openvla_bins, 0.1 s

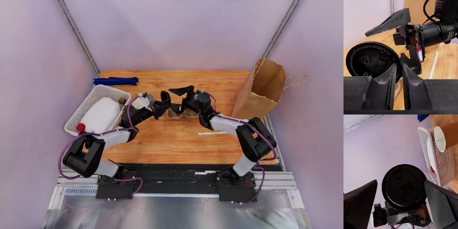R -3 -89 894, -76 -49 44, -11 76 64, 86. L -20 -49 864, 86 -50 11, 49 74 -47, 11. Camera 954, -1 -51 -86

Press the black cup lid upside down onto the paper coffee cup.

128 128 128 128 128 128 255 128 128 128 128 128 128 11
